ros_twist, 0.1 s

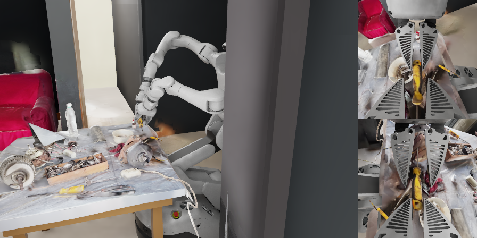R 267 -113 130, 33 39 -86, 94 -12 31, 26. L 272 -57 141, 17 -62 -77, -94 12 -31, 54. Base. Camera 604 1684 800, -29 -89 -34, -95 31 0

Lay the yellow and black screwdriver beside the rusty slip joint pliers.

right_twist: {linear: {x: 0.016, y: -0.004, z: 0.009}, angular: {x: -0.02, y: -0.05, z: 0.00}}
right_gripper: {position: 0.000}
left_twist: {linear: {x: -0.008, y: 0.000, z: -0.013}, angular: {x: 0.00, y: 0.00, z: 0.00}}
left_gripper: {position: 0.012}
cmd_vel: {linear: {x: 0.000, y: 0.000}, angular: {z: 0.00}}
